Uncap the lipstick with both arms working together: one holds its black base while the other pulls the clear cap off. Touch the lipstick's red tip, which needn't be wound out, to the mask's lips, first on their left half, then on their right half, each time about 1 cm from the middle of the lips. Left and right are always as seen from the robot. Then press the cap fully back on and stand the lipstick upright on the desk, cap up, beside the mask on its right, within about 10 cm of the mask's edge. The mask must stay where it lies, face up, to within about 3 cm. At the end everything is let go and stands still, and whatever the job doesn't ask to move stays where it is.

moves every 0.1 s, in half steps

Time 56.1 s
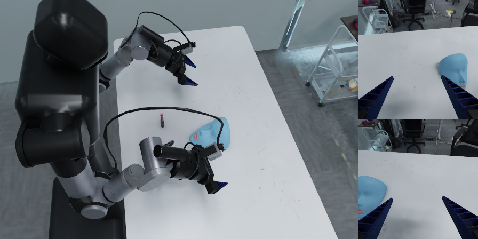C556 R538736358577559525531500405104e435729333 L520737467580560501503497400103e413731460

R491504511499496501500 L499500499497502500500
R483506520497492503500 L497498497497504500500
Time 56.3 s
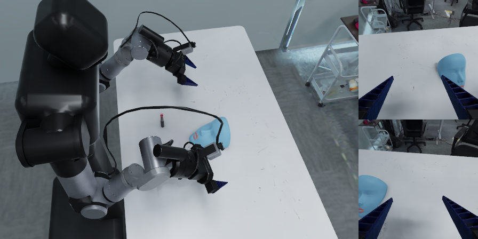C556 R537736360576560525532499405104e435729332 L520737466580560499502495400103e412730461

R468512540496486504492e496494463 L496498498496508501493e491490552
R458516552494482505492e497492452 L493496495491510502493e488484570
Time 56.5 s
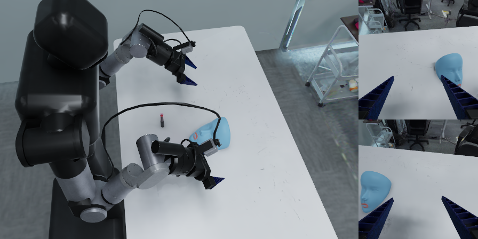C556 R533737364574561528537498407098e434729329 L520736466580560494499493400099e412729466

R460516548494482505500 L493498498494508503500
R460514548495482507493 L494496497493510501492
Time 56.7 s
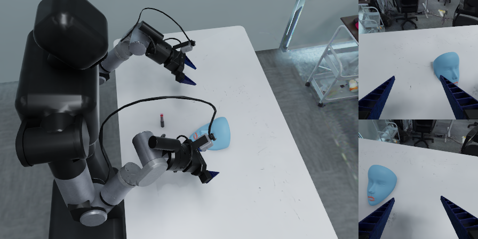C556 R529739369571563532543497410095e434728326 L519736465579560490495490401096e411728471

R457516553494480508493e513492469 L493496495490512501493e491486543
R455516557493480507500e517488463 L493494498489512502500e491484546
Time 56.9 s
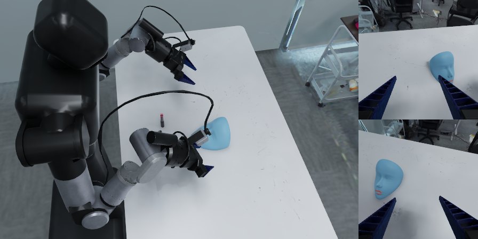C556 R525741374566566535549497413090e435728324 L518735464578560483490485402091e410727474

R454516556491478505493 L492498497489512502492
R454516556493480507493 L492494497490512501492
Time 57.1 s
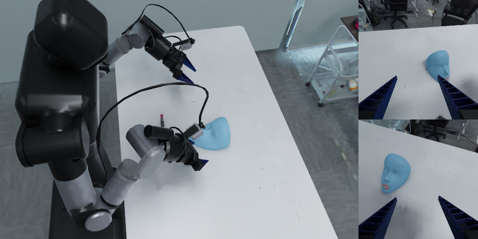C556 R520742380562569538555496417085e437727323 L517734463577559477485481403086e410726477

R457516553494480505500 L492494497490512501500
R455514557495480507493e523492490 L492496497489514502492
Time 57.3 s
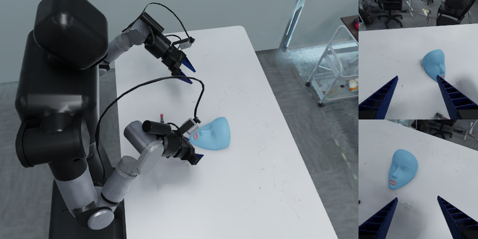C556 R515744385558571540561496421082e438727324 L516734462575558470480477405082e410725479

R454516556494480508494e533490489 L493496495489514502493
R455516555493478507500 L494494497490512501500
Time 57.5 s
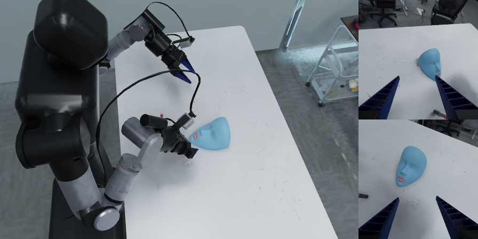C556 R511745391553573543567495426078e441726323 L516733461573557464475473407077e410724481

R455518555493480507493 L493494495489512502492
R455518557494480505493 L493494495489512502492
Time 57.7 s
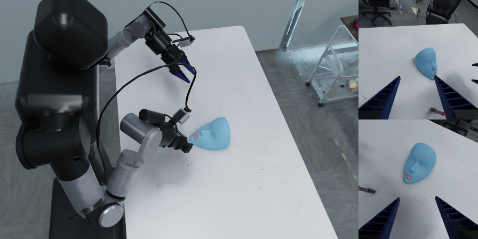C556 R506747397548576545572495431073e443726325 L515733460571556458471468410072e411724482

R454518556494480505500e534492507 L496492496490512501500
R454518553493480507493e544488506 L495494494489514502492
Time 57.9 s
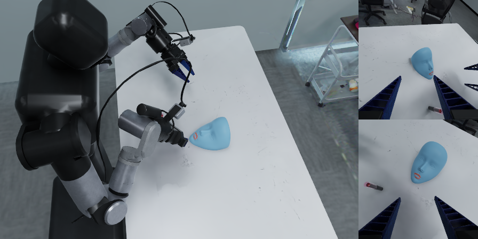C556 R501749402543577546577496436070e446726326 L514732459568555452467464413068e412723483

R454518553493478507493 L493494495489514502493
R455518555494480508500 L494494497489512502500
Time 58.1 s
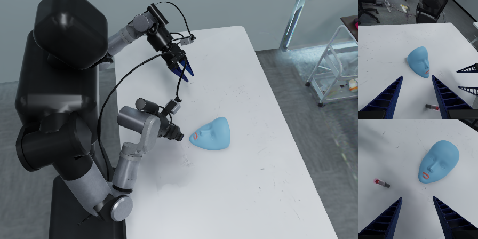C556 R497751408538580547581496442065e449725328 L513731458565553446462460416064e413722484

R455518555493480507493e540490526 L495492494489512499492
R454518556493480507493e547484522 L495492494489514499492
